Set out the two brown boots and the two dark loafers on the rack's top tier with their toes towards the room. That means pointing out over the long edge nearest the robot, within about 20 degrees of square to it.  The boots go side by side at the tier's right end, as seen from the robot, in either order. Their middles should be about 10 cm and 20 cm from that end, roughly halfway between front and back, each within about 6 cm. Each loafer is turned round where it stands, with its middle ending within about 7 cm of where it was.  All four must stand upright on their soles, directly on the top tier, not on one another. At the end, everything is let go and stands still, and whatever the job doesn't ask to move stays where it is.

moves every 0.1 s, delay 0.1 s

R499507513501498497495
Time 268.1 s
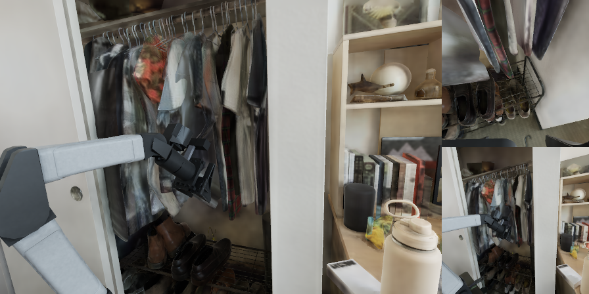C510 R479571408545566560579501439073

R499515526502497494495
R497521521500497496500
R492545513493498500496
R494557511490499500494
R492563515490498500500
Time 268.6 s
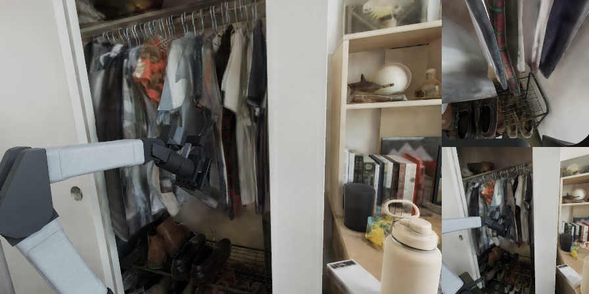C510 R480570417549555568581499442061

R491566513489498500496
R491565512490498499494
R490564511490498499500
R490565509489498499496
R490565507489498498493
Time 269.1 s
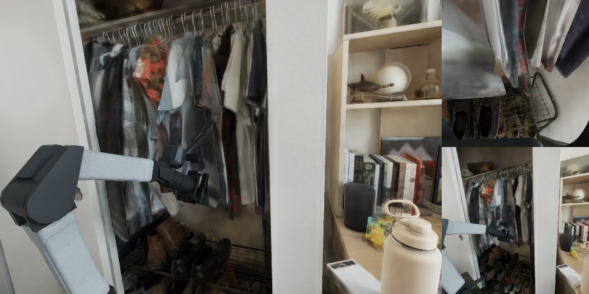C510 R477587428548555569584494446050

R489566506489498497500
R488566505489498497496
R488567503488498497493
R488567502488498497500
R488566501488498496496
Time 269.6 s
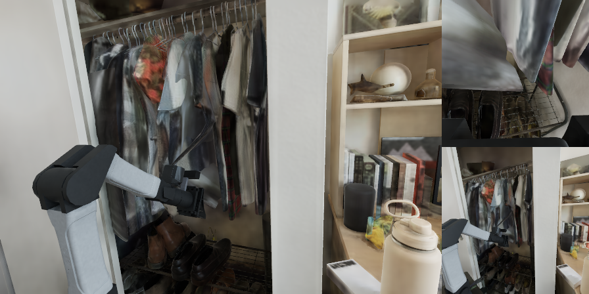C510 R474602436549553569585489449039

R488566500488497496494
R488566498488497496500
R491553491488498498500
R492551494488498498500
R494549503490498496500
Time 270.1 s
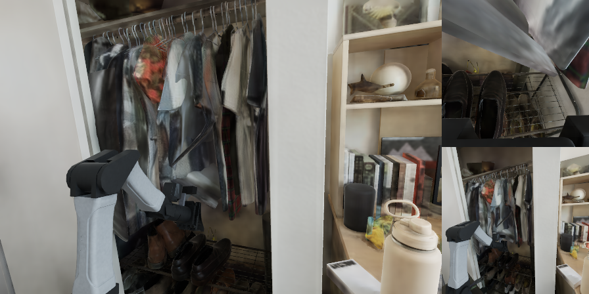C510 R472619442549554569586483452034

R493552508491498496500
R493549514491497496500
R497541522493497495500
R499535525495498495500
R497535525494497495500
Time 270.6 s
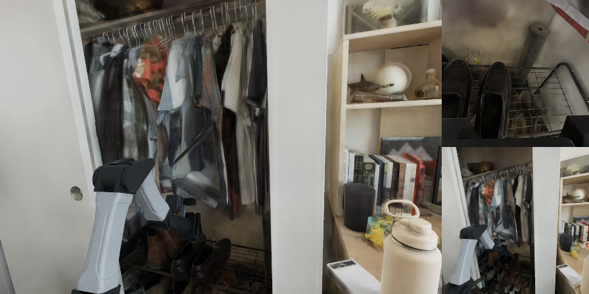C510 R470635451549556567587477456034

R495536525494497494500
R494534525494497494500
R495536520494498495500
R497535514494498496500
R498534508494499496500
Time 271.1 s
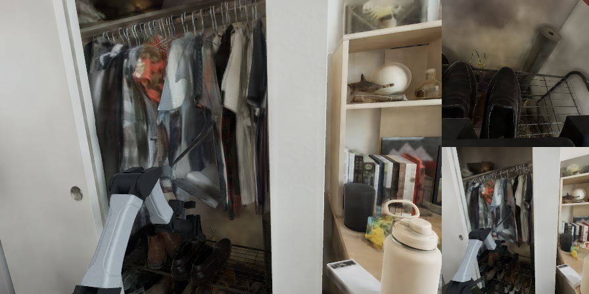C510 R469644463549554568587472459034

R498531504494499497500
R498529499495499497500
R498527496495499498500
R499527492495499498500
R499526492495499499500
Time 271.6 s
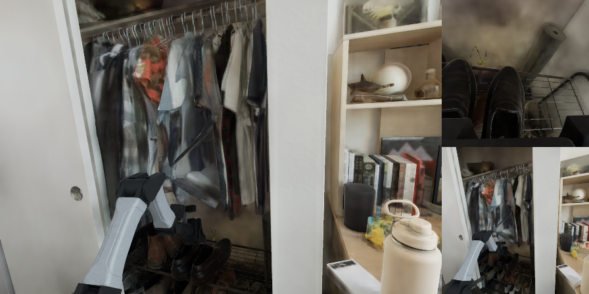C510 R470650467550554568586470460034

R499526491495500499500
R499526491495500499500
R500526491495500499500
R500523491495500499500
R500520492495500499500
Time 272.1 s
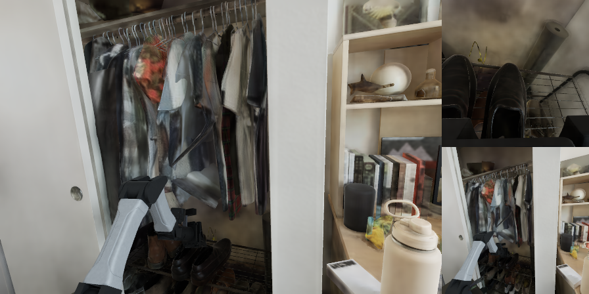C510 R470654466550554568587470460034

R500517492496500499500
R500516492496500499500
R500517491495500499500
R500518490495500499500
R500515491495500499500
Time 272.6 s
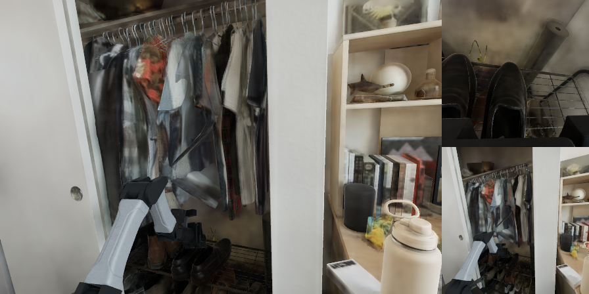C510 R470656466550555567586469461034

R500509494497500499500
R500503497
R499502498
R499502498
R499502499
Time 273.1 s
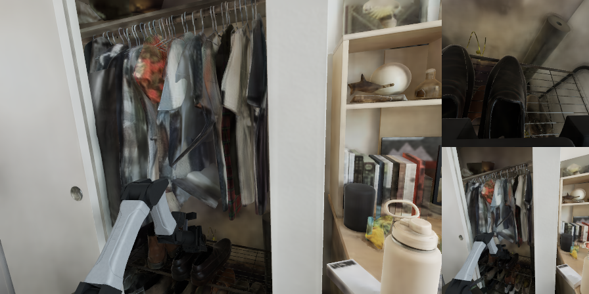C510 R470658465551556566586467461034

R498502499
R498502499
R499501499
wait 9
R502500500
R505499501
R508498503500501501500
R510498504
R512496506500501500500
R513494510
R513494509
R512494507
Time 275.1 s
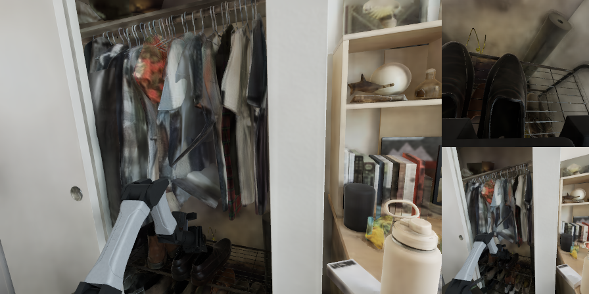C510 R471658465551557565586466462034

R510496505
R508496505
R508496506
R508496506
R507496505
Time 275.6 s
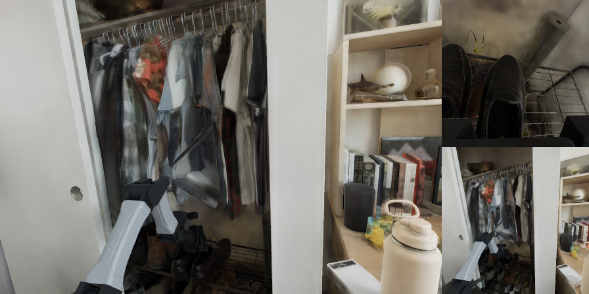C510 R472658465551557565586466461034

R504498503
hold
hold
hold
hold
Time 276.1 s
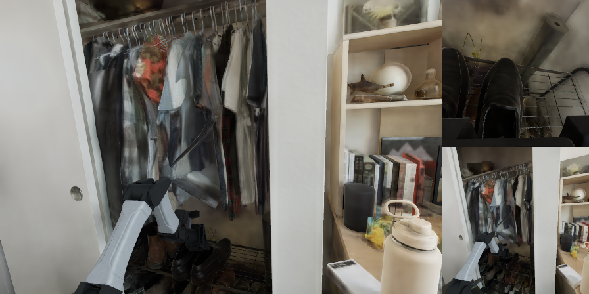C510 R473657466551556565586467461034

R503511499
R506519498
R506520497
R507518496
R506512500
R506508503
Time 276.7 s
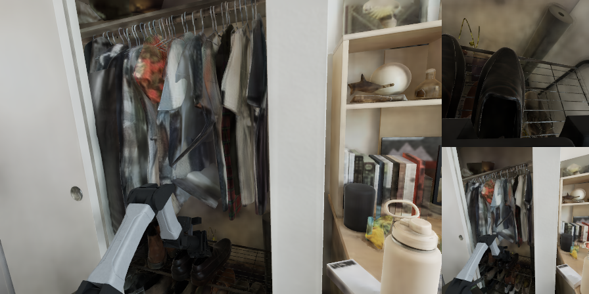C510 R475665465551557564586466461034

R504504502
R503504501
R503504502
R504505502
R504506500
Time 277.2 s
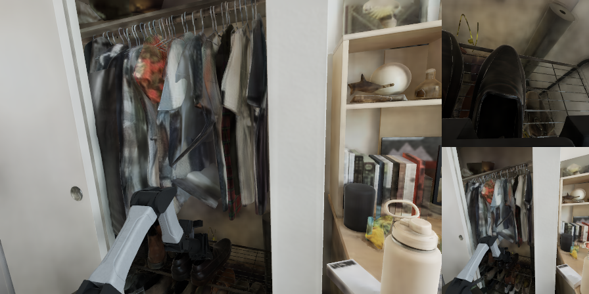C510 R476669465551557564586467461034

R505506500
R504506500
R502505499
R500504498
R500504498
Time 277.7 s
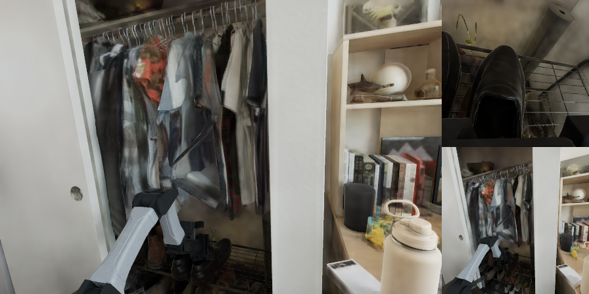C510 R477669465551556565586467461034

R500504498
R500504498
R500504497
R500504497
R500504497
R500504497
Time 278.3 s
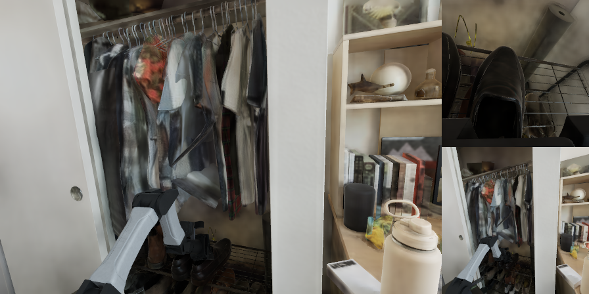C510 R477669466551555566586467461034

R500504497
R500504497
R500504497
R500504497
R500504497499501501467
R500504497499501501467
R501501498500501500481
R498496502501500501495
R496497502
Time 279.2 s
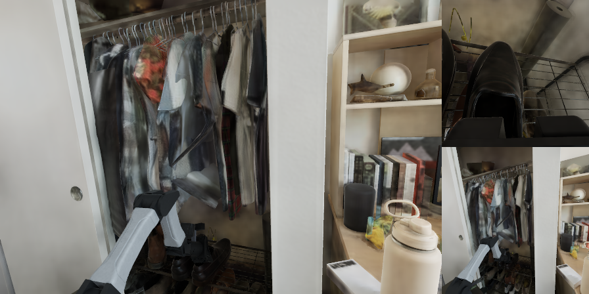C510 R479671464553556564585466460005

R496496502
R497496502
R497497502
R498497502
R498497502
R499497501
R499497501
R499497501
R499497501
R499497501
R499497501
R499497501
R499497501
R499497501
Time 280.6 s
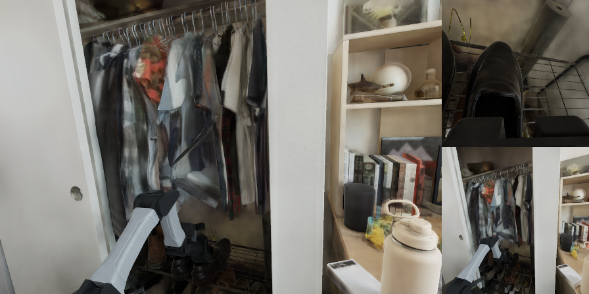C510 R478671464553556564585466459005

R500497501
R500488504
R501478507502499499496
R502465510505499498496
R505453514507500497496
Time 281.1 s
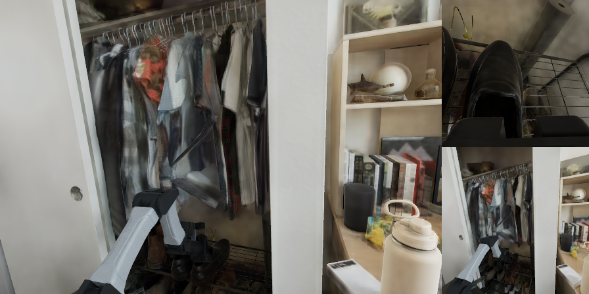C510 R477670463551559563586467461005

R506452513506501497496
R507453511506502496496
R510457516505501496496
R515457524505500495496
R522459542507499494496
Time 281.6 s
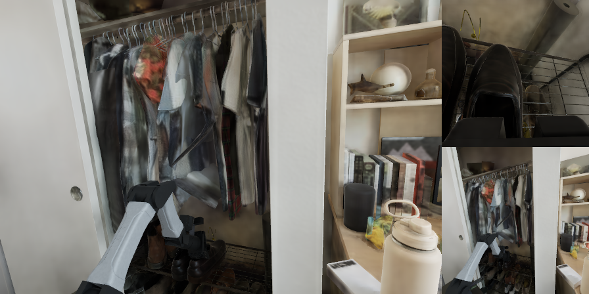C510 R475664460546564561589469465005

R527460558509497494496
R527464560511497493496
R529473559511497493496
R530485551507498494496
R527493538504499494496
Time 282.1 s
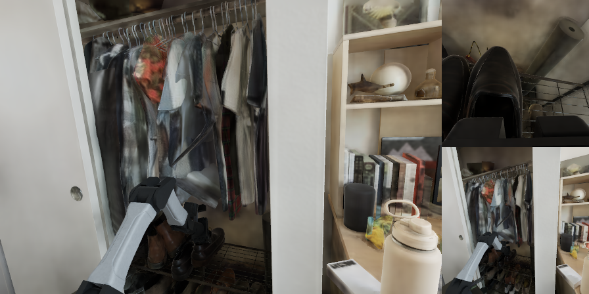C510 R478656477542561567591471470005

R527494534504500494496
R526491535505500493496
R526486539507500493496
R524482533508501493496
R523483529509502493496
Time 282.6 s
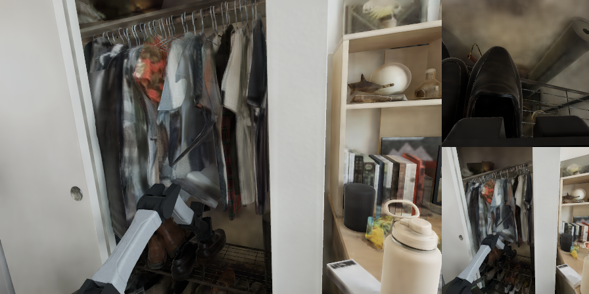C510 R481661486538564567593471476005

R523487525508503493496
R522491522507503493496
R522493519506503494496
R521493518506503494496
R522490519506504493496
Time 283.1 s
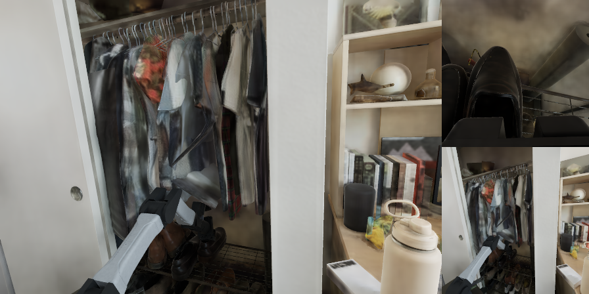C510 R482663489537563568593471476005

R522488520507504493496
R522484520508504493496
R521482518508504493496
R521481517507504493496
R521481516507504493496
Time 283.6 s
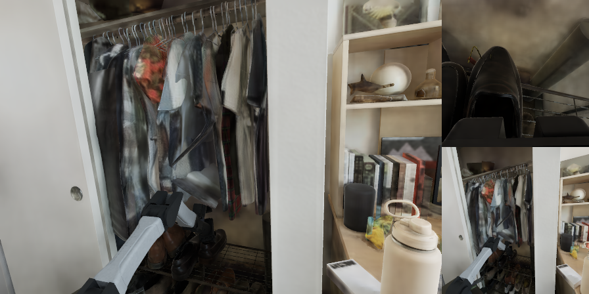C510 R482665490537564568593471476005

R520481516507504493496
R520481515507504493496
R519482513507504493496
R516484509505503495496
R510489505503502497496
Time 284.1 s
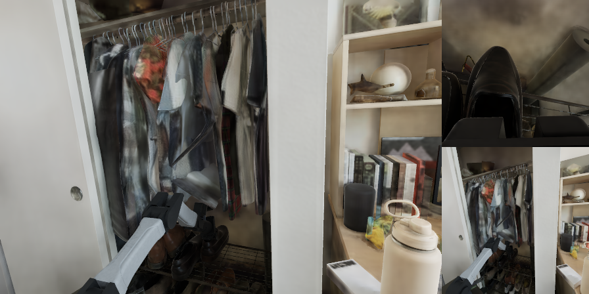C510 R486663493540559570591469474005

R504496502
hold
R496501501
R496501501
R496501501
R497501501
R498501501
R498501500
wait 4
R500505501503503500496
R500509502506506500496
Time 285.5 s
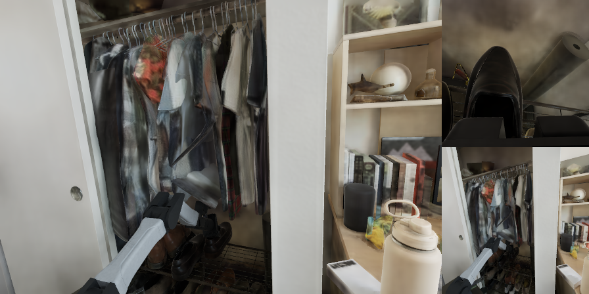C510 R489660494543555571590467471005

R501516499505507501496
R499522494501507502496
R498520494499505502496
R498515498500504501496
R499506503502503500496
